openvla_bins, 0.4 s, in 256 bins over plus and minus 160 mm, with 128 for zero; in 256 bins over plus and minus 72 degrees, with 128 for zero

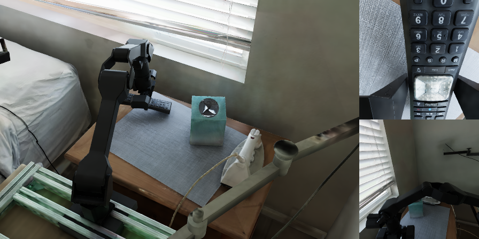R -119 -60 1319, 7 71 71, 12 -71 70, 44. Camera 934, 0 -71 -71

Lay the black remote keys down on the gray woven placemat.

136 123 105 138 140 178 99
